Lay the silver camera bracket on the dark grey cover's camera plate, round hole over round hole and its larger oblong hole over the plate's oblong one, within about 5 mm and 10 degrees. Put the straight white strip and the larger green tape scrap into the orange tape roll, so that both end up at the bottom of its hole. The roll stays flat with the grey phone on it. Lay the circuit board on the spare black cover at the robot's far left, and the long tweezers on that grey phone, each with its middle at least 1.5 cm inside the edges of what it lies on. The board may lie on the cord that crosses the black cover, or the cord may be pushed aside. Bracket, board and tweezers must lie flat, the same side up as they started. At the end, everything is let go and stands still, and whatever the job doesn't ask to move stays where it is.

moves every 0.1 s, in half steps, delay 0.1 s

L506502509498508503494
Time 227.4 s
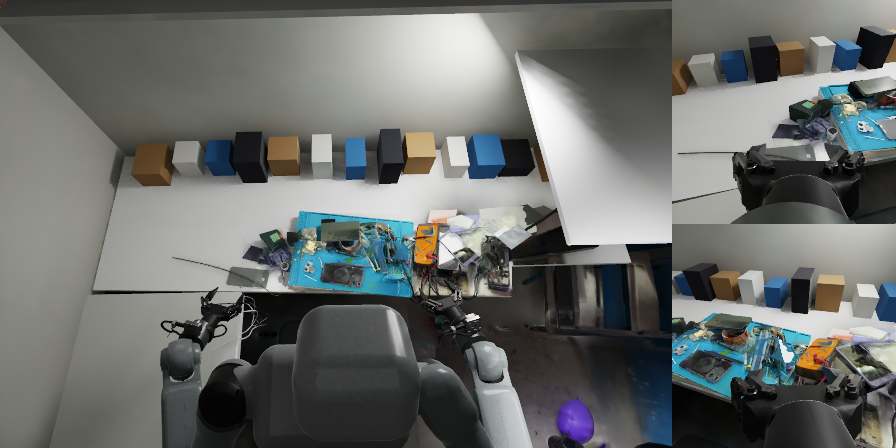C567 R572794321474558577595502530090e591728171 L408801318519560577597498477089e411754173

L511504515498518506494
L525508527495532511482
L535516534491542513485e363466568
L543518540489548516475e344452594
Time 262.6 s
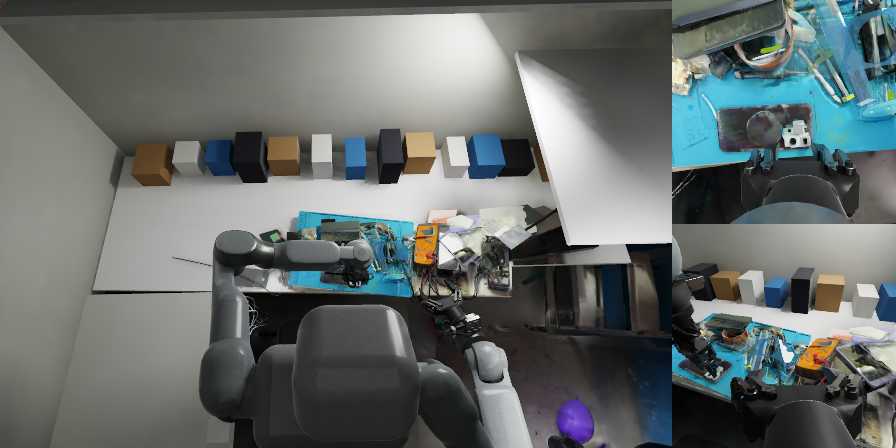C567 R572794321474558577595502530090e591728171 L509834330499600500598501479050e423734325

L420490566502516501500
L403494576502516501507
L391502580501514503507
L388508578501512506509e449446493
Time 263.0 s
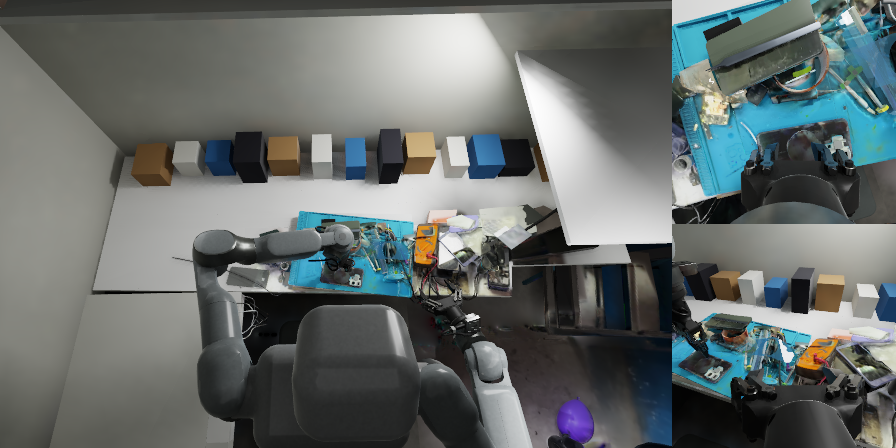C567 R572794321474558577595502530090e591728171 L494832343500600501594500467053e412727324

L392506578502512504506e496364517
L402504568501514506500
L397502567505514511500
L424504547503512509500
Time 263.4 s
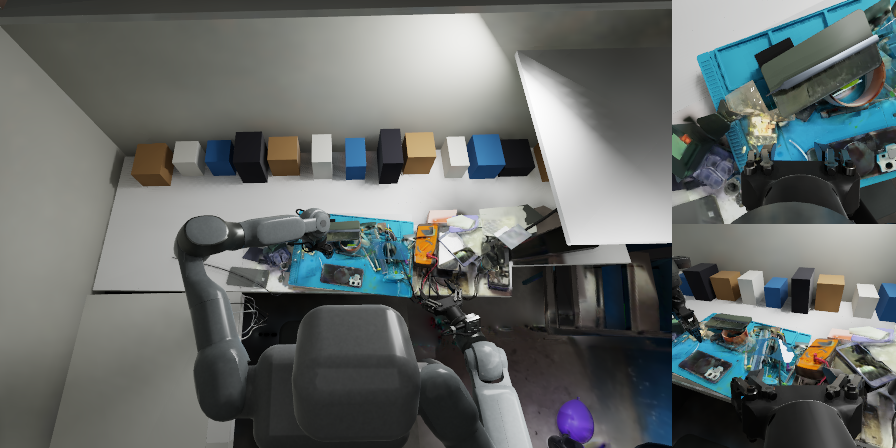C567 R572794321474558577595502530090e591728171 L477832357501600501591500458060e411706325

L442504531500508507500e541440504
L467502516501504506500
L477502508
L490504500
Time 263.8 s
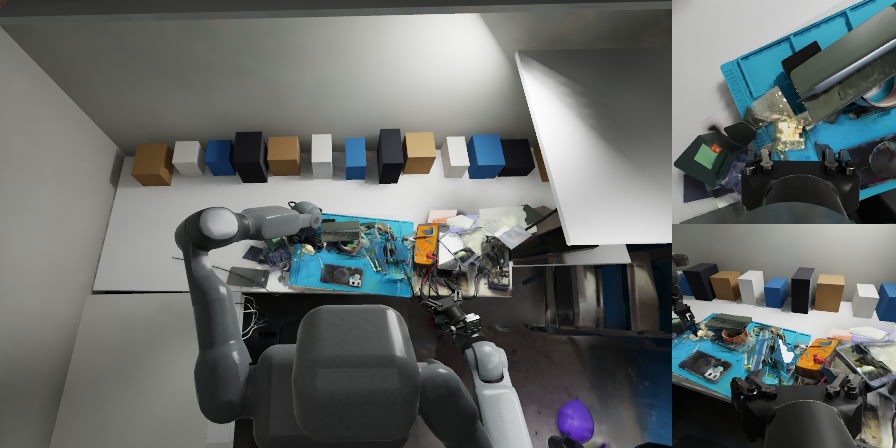C567 R572794321474558577595502530090e591728171 L469832362498600502588503453060e418695326

L491504499
L490502500
L490502500
L493502500
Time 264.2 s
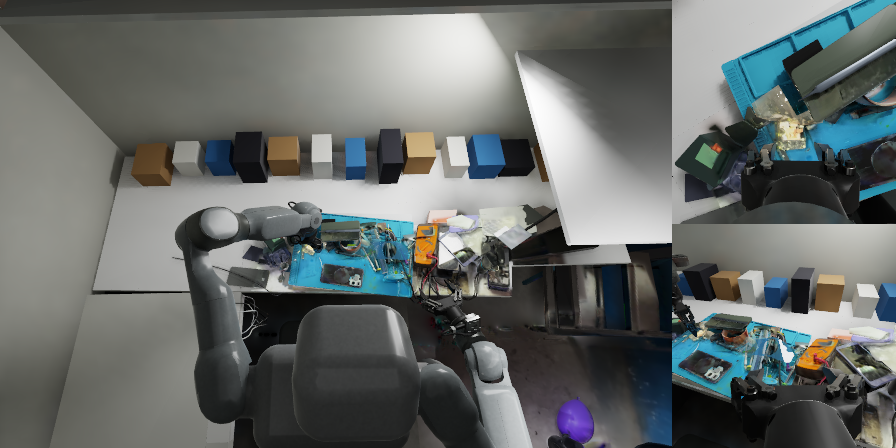C567 R572794321474558577595502530090e591728171 L469833362498600502588503453060e418695326

L496502499
hold
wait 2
L496508502500502500500
L494516505
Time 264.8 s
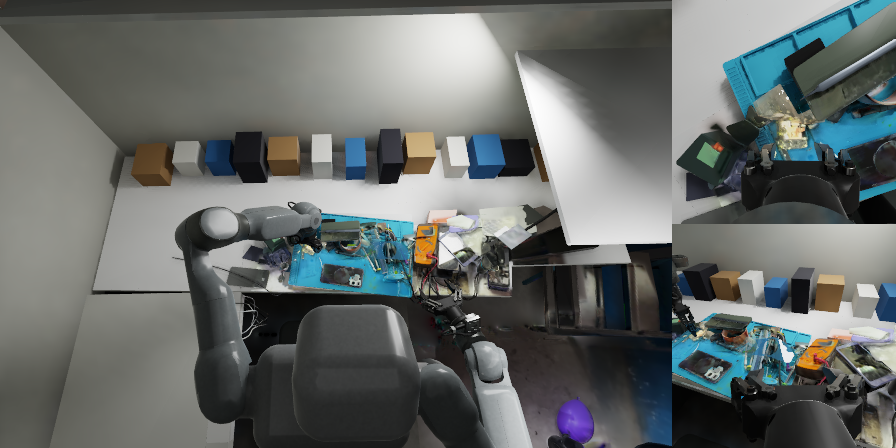C567 R572794321474558577595502530090e591728171 L468833362497600502588504453060e418695326

L492520504498502499500
L494512501e518494503
L497510501e524488504
L498508503
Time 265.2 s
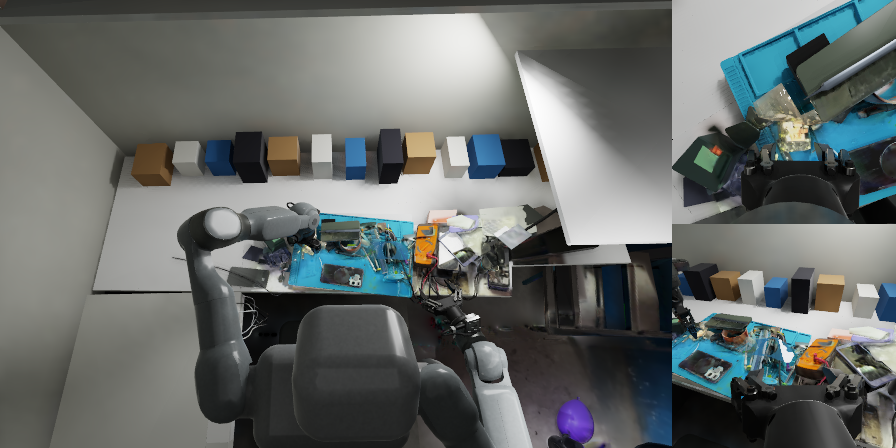C567 R572794321474558577595502530090e591728171 L467836362498600501588502452060e419696327

L499512502
L500514500
L501514498
L501506498500502500480e515496503
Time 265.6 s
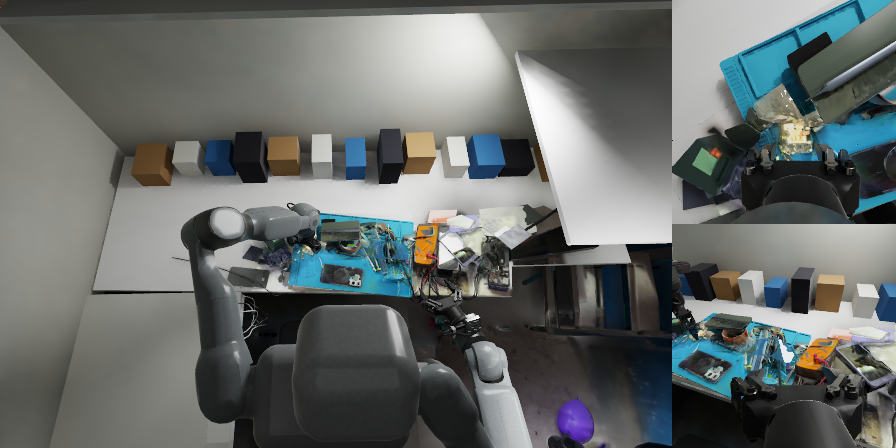C567 R572794321474558577595502530090e591728171 L467838363498600502588503452060e421696327

L501502498500502500480e516490501
L497500501502500501485
L498502499500500500492
L499502497499500502492
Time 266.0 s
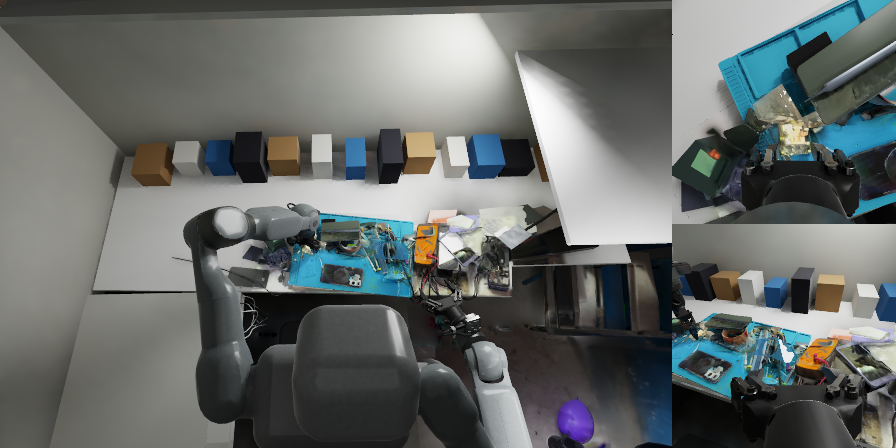C567 R572794321474558577595502530090e591728171 L467838363498600502587503452048e423695328

L501500498500500500492
hold
hold
hold
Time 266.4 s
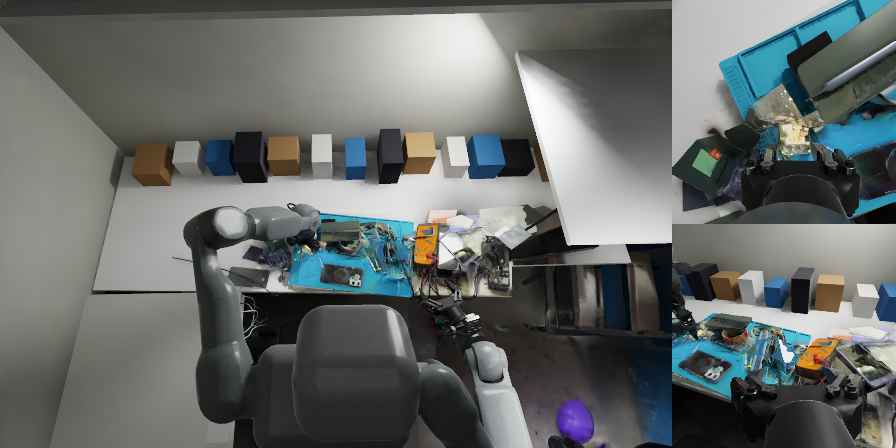C567 R572794321474558577595502530090e591728171 L467838363497600502587503452048e423695328

L499484497
L499466497
L485456494
L472456488
